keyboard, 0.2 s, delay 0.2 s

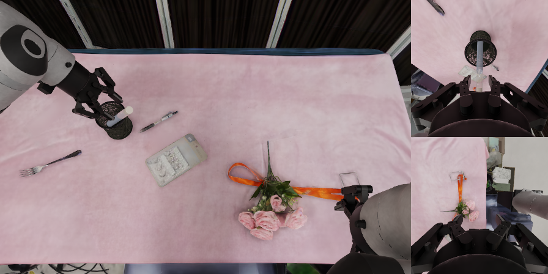R 237 542 25, 2 100 -2, -4 -2 -100, 85. L -262 686 357, 49 86 -17, 31 2 95, 45. Camera 846, -2 93 37, 100 2 0

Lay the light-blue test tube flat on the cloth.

L> d3 f5 s1 x1
